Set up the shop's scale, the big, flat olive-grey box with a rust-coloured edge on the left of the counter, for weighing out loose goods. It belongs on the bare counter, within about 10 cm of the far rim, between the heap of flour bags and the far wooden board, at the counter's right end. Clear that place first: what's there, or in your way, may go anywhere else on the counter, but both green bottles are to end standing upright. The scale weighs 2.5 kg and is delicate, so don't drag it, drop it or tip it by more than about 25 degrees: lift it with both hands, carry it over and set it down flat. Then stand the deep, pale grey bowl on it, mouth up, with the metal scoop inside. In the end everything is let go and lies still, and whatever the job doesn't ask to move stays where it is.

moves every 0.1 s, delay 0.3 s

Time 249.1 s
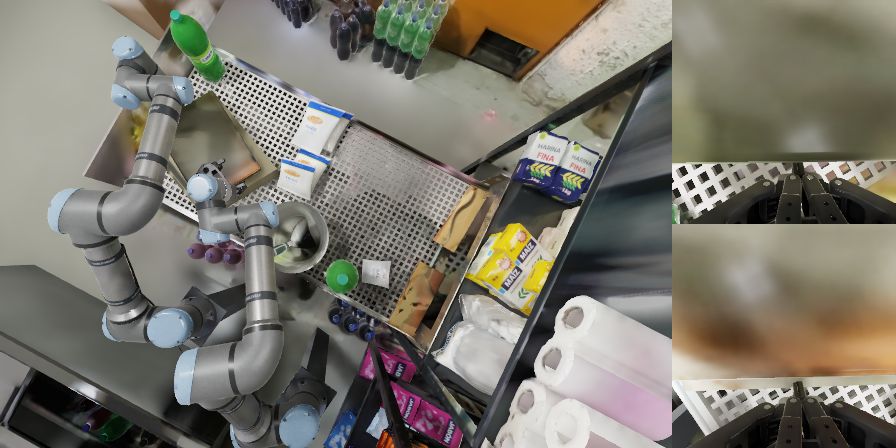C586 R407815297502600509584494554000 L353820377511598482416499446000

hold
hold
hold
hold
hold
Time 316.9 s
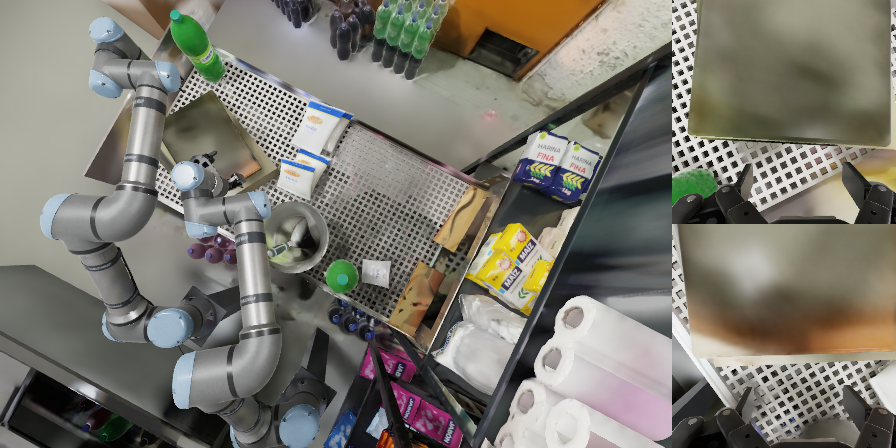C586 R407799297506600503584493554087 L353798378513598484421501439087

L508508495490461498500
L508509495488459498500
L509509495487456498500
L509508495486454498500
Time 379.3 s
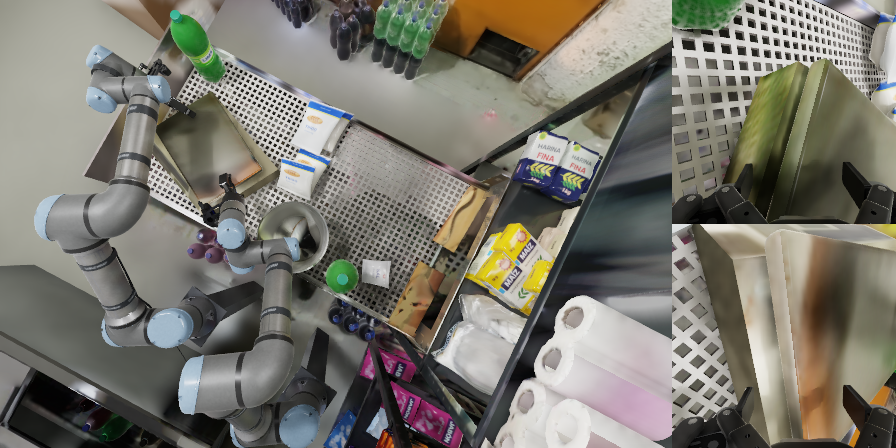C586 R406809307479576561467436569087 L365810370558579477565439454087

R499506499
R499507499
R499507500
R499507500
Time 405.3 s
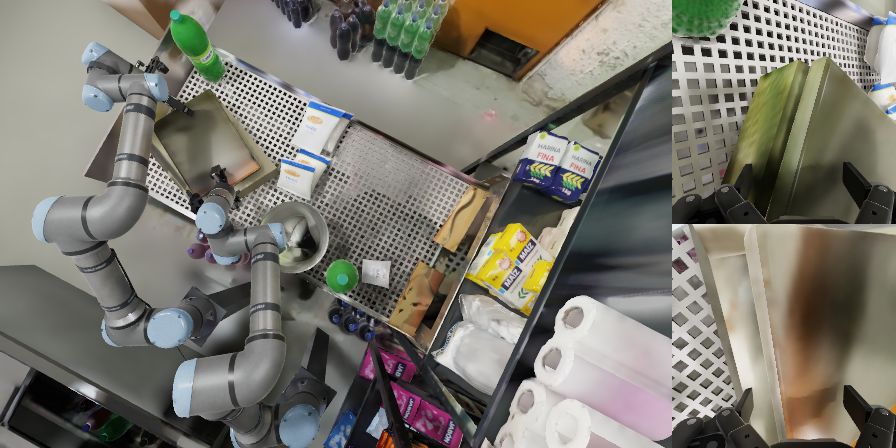C586 R403805310491584553461448576088 L365805370557579478565440454088

R496490504 L504497498
R496491504 L504497498
R496490504 L504498498
R496491504 L504498498
R496491504 L504498498
R497491503 L504498497
R497491503 L504498497
R496491503 L504498497
R496491503 L504498497
R496491503 L504498497
R497491503 L504498497
R496491504 L504498497
R496490504 L504498498
R496490504 L504498498
R496490504 L504497498
R496490504 L504497498
R496492504 L504499498
R496494504 L504501498
R496495504 L504502498
R497495504 L504503498
R497496504 L504503498
R496496504 L504503497
R496497503 L504504497
R496498503 L504504497
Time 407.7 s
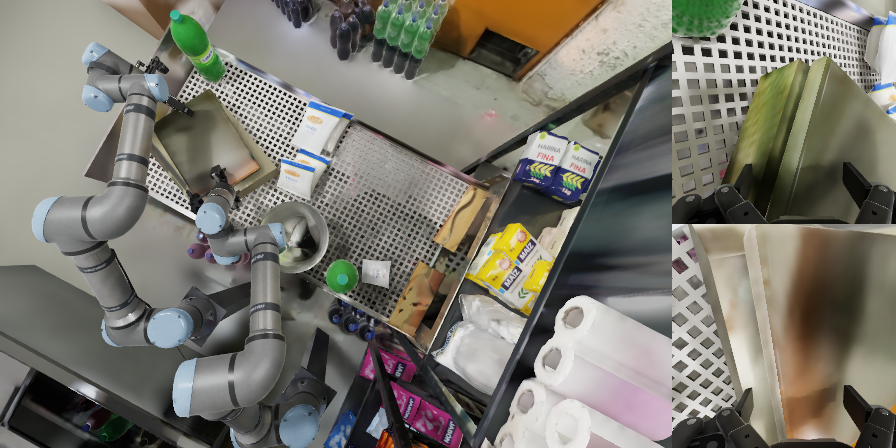C586 R403806310491584553461448576088 L365806370557579478565440453088

R496498504 L504503497
R497498503 L504504497
R496497504 L504503497
R496497504 L504503497
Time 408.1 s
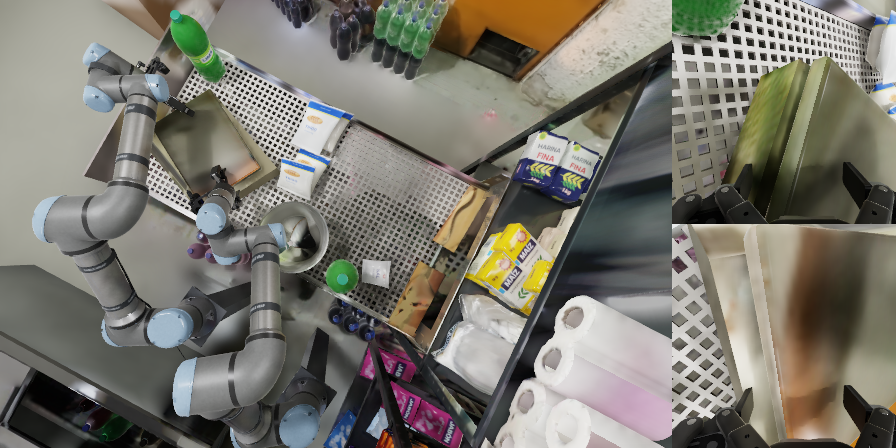C586 R403806310491584554461447576088 L365807370557579478565440453088

R496497504 L504504497
R496498504 L504503497
R496497504 L504503497
R496495504 L504501497
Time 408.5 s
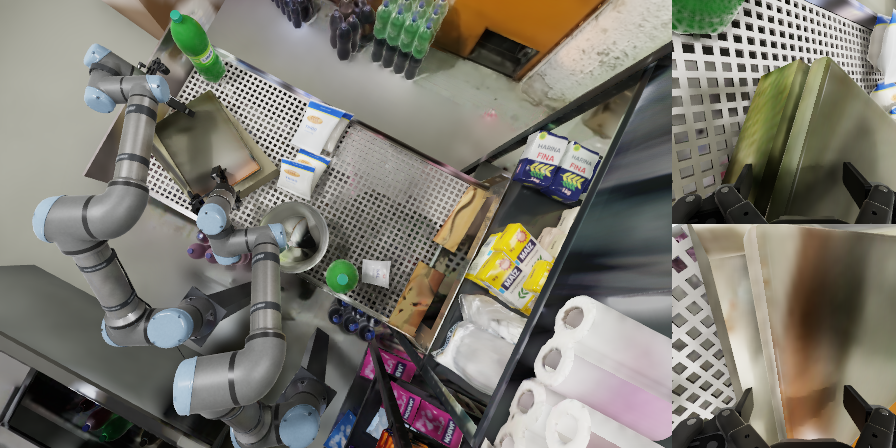C586 R403807310491584554461447576088 L365808370557579478565440453088

R496493504 L504501497
R496492504 L505500497
R496493504 L505500497
R496493504 L505500497
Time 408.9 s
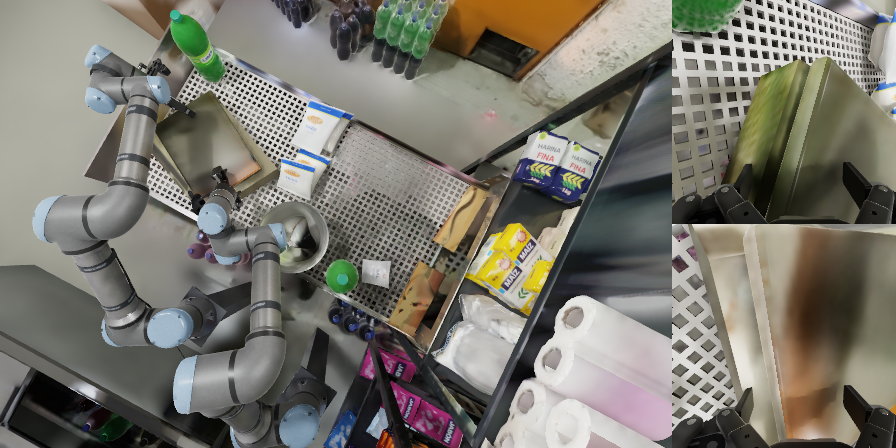C586 R403809310491584553461448576088 L365808370557579478565440453088

R496493504 L505499497
R496492504 L505498497
R496492504 L505497497
R496492504 L505497497
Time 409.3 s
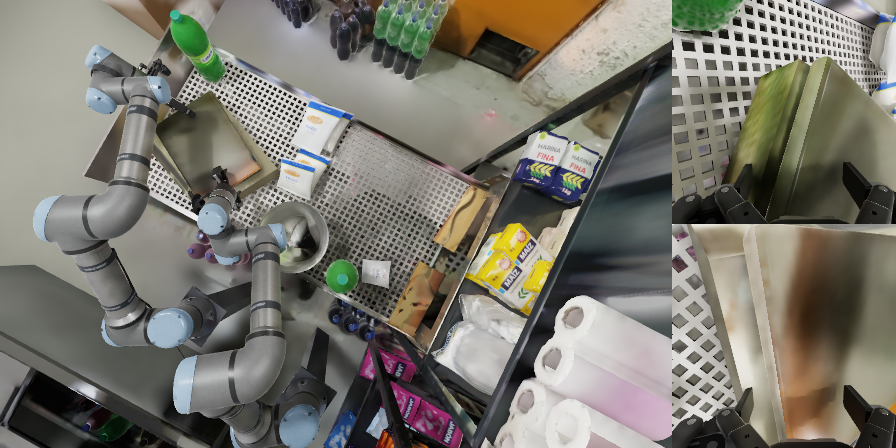C586 R403809310491584553461448576088 L365809370557579478565440453088

R496492504 L504498497
R496492504 L504498497
R496492504 L504498497
R496492504 L504498497
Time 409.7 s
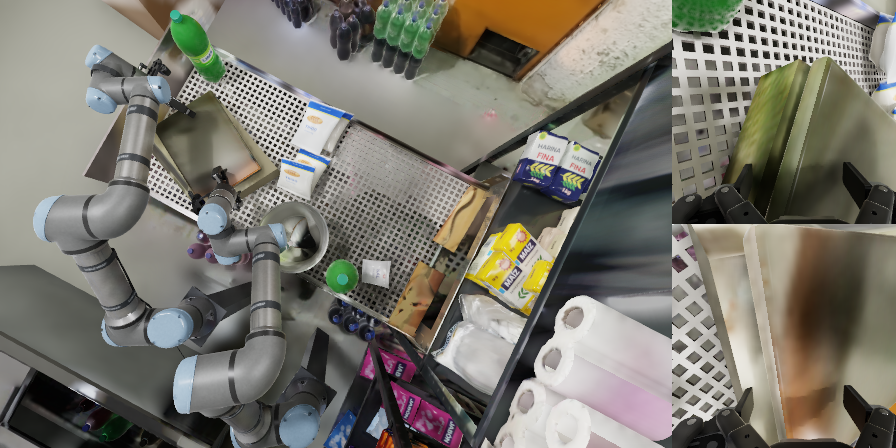C586 R403809310491584553461448576088 L365809370557579478565440453088

R496492504 L504498497
R496492504 L504499497
R496492504 L504498497
R496492504 L504497497
R496492504 L504497497
R496492504 L504498497
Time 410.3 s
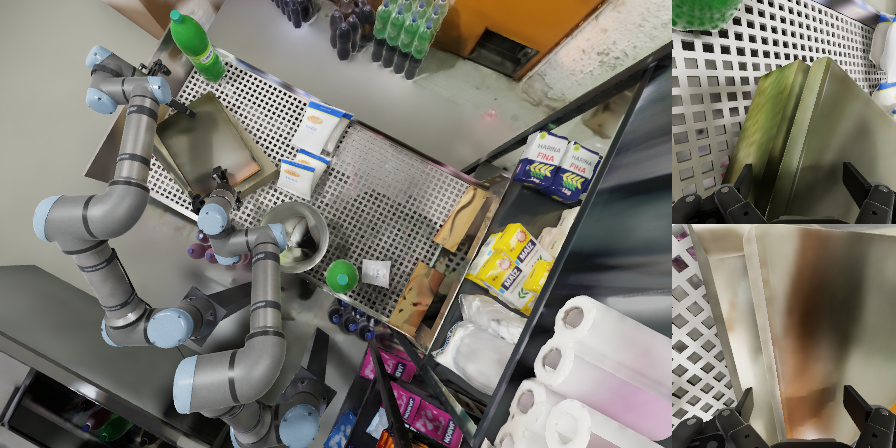C586 R403809310491584553461448576088 L365809370557579478565440453088

R496492504 L504498497
R496492504 L504498497
R496492504 L504497497
R496492504 L504497497
R496492504 L504499497
R496492504 L504499497
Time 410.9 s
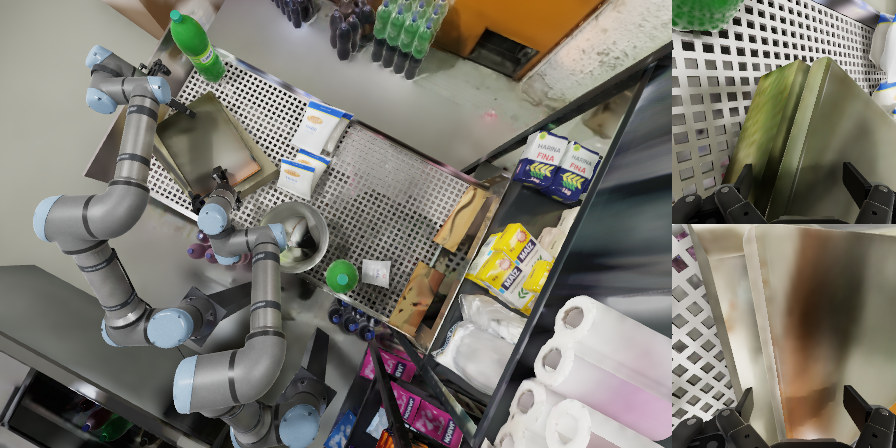C586 R403809310491584553461448576088 L365809370557579478565440453088

R496491505 L504498497
R496491504 L504497497
R496490504 L504496497
R496489504 L504495497
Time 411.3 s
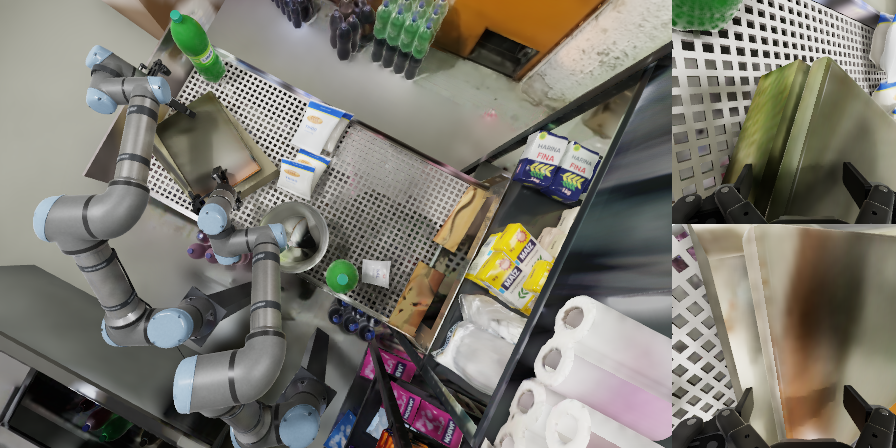C586 R403809310491584553461448576088 L365809370557579478565440453088

R496487504 L504494497
R496486504 L504492497
R496484504 L504491498
R496483505 L504490498
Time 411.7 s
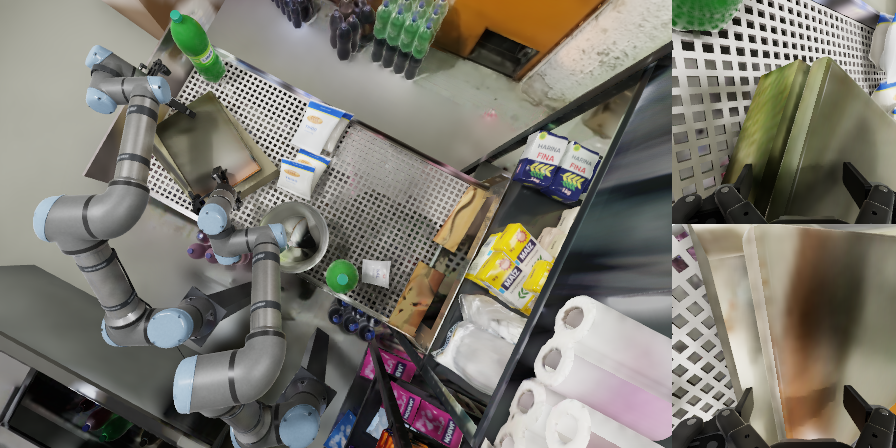C586 R403809310491584553461448576088 L365809370557579478565440453088

R496483504 L504491497
R496483504 L504490498
R496482504 L504490497
R496482504 L504490497
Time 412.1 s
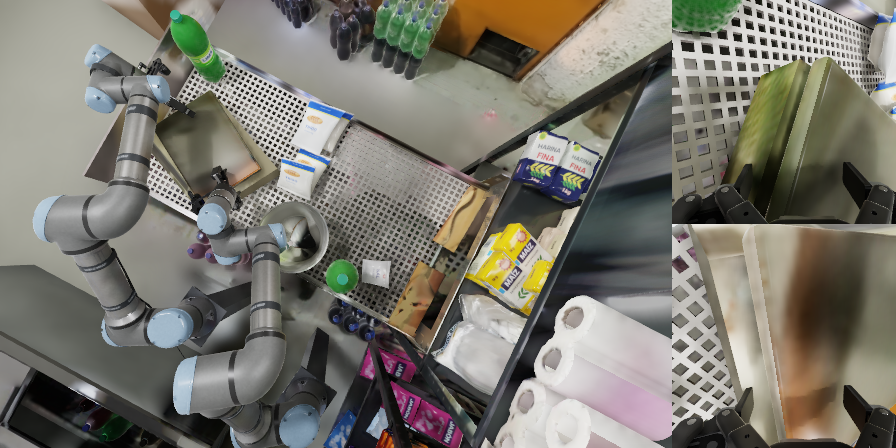C586 R403808310491584553461448576088 L365808370557579478565440454088

R496484504 L504491497
R496486504 L504493497
R496487504 L504494498
R496488504 L504496498
